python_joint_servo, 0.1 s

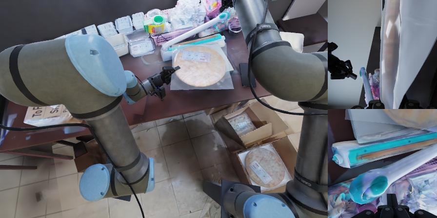R joints -78 -142 -36 -72 112 182, 890 -126 244, 20 43 -88, -29 88 37, 0. L joints -73 -118 -123 -120 -25 -92, 592 67 106, 65 -76 -1, -3 -1 -100, 19. Camera 82 0 759, 38 15 -92, 16 -98 -9
right.servo_j([-1.363, -2.481, -0.626, -1.265, 1.950, 3.168])
right.gripper.move(0.000)
left.servo_j([-1.278, -2.056, -2.138, -2.092, -0.442, -1.602])
left.gripper.move(0.019)

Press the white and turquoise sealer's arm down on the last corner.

left.servo_j([-1.451, -1.943, -2.347, -1.996, -0.895, -1.598])
left.gripper.move(0.000)
